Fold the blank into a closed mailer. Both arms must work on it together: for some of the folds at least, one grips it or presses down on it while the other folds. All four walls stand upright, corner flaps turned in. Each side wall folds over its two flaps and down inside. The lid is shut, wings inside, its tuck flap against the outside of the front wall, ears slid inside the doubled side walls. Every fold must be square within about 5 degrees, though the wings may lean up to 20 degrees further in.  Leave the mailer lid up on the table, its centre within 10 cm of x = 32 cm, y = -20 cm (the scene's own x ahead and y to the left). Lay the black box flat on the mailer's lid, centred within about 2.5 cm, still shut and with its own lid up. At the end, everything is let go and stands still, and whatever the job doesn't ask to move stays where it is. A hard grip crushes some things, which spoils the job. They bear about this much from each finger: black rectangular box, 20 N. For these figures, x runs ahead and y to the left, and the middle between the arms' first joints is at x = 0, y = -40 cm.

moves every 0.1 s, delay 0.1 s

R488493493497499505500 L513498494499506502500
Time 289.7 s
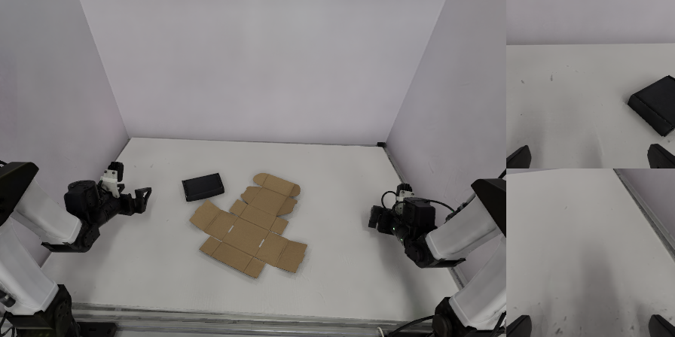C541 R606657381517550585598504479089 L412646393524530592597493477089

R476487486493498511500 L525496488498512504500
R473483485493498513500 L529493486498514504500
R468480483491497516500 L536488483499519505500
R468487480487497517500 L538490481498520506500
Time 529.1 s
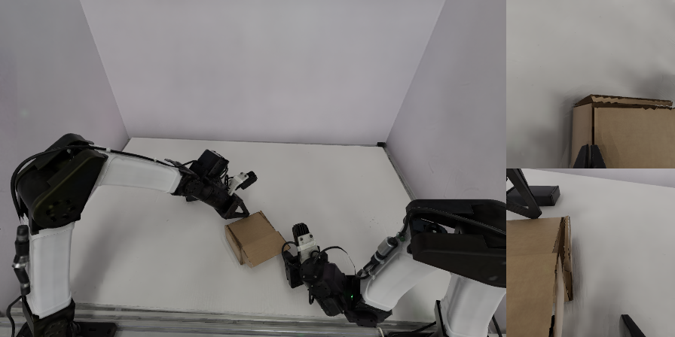C541 R526655348466535587593500536044 L497652372568573509547466419000

R500503500 L498502498
R500502500 L498502498
L498502498
L498502499
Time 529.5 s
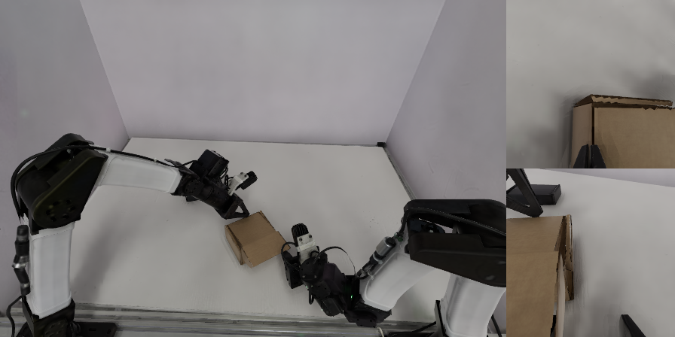C541 R526655348466536587593499537044 L497652372568573509547466419000

L498502498
L498502498
L498502498
L498502498
L498502499
L498502499
L498502499
L498502499
L498502499
L498502499
L498502499
L498502499
R501500501 L498502499
R501500501 L498502499
R502500501 L499501499
R502500501
R502500501
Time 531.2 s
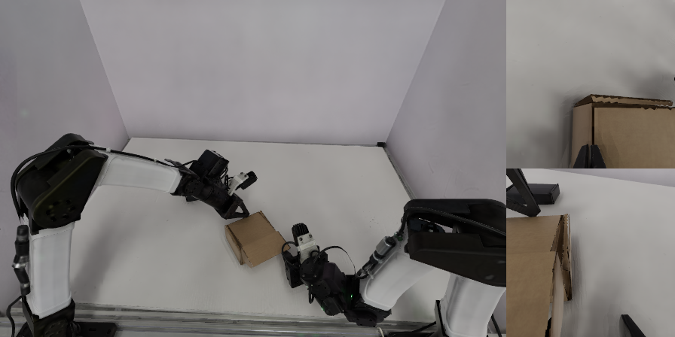C541 R526655349467536587593499536044 L497652372568573509547466419000

hold
hold
hold
hold
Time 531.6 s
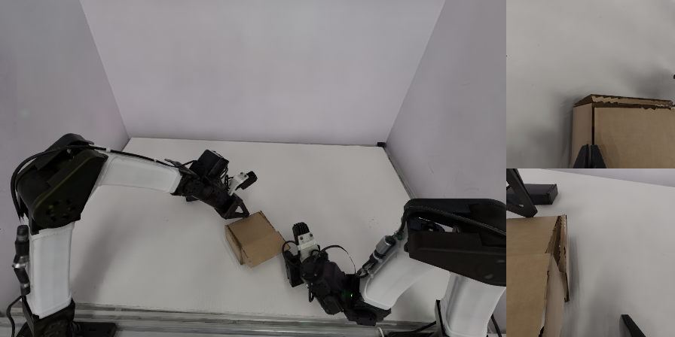C541 R527655349467536587593499536044 L497652372568573509547466419000

hold
hold
hold
hold
hold
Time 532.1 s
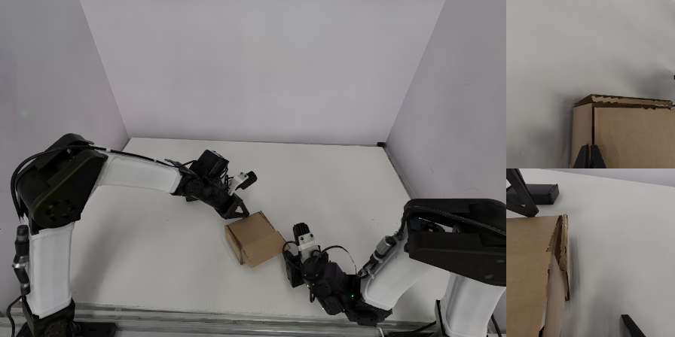C541 R527655349466536587593499536044 L497652372568573509547466419000

hold
R504499490
R508499480
R511494472498499499500
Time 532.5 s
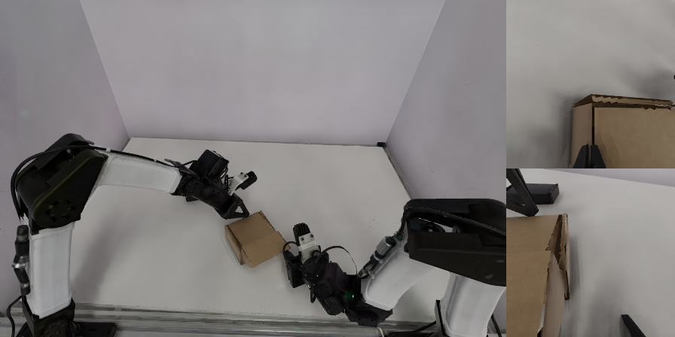C541 R528657348466537587593498537044 L497652372568573509547466419000

R510486469497497500500
R507471479494496500500
R505465488491494496500
R504478494491495494500
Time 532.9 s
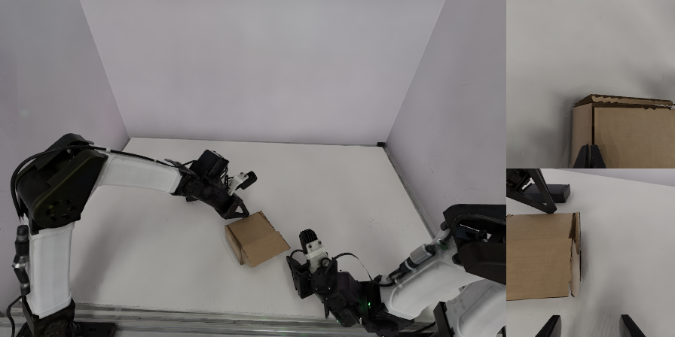C541 R529647340460537583590501543044 L497652372568573509547466419000

R502494496493496493500
R497500504491493490500
R492492511489489489500
R483485522491490493500
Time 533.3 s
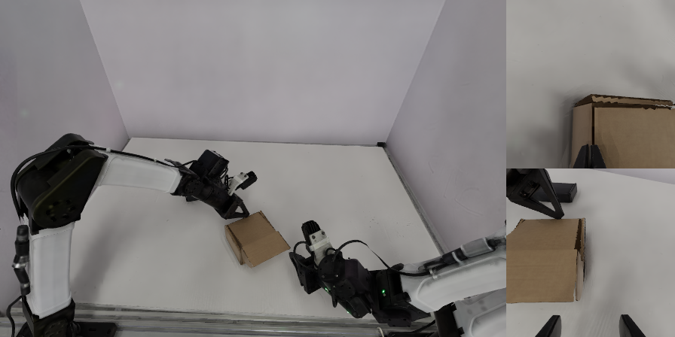C541 R530645341459547578588499547044 L497652372568573509547466419000

R476483526495492497500
R475497525497493496500
R477506526497494495500
R481501519498496498500
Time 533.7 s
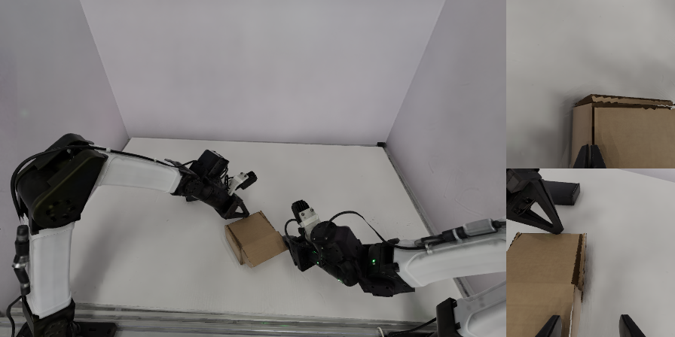C541 R525643351457552574586499551044 L497652372568573509547466419000

R480497518500496501500
R480497516501497503500
R482498515501498503500
R486498511502499503500
